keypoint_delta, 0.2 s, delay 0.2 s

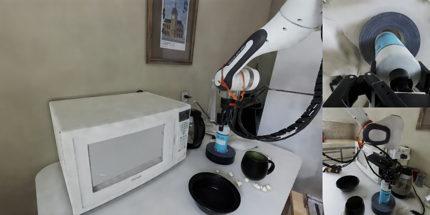R 350 323 741, 1 100 1, -77 1 -64, 62. Camera 496, 1 29 96, 100 -4 0

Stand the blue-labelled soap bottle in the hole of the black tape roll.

R500515495468501474529500525
